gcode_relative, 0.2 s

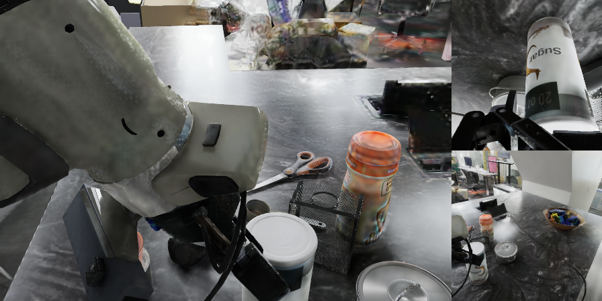R 461 31 150, 49 12 -86, -23 97 0, 89. Camera 353 -280 494, 20 83 -52, 97 -23 0

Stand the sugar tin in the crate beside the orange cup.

G91 G1 X3.7 Y0.4 Z-4.7 A0.0 B0.0 C0.0 S89.3
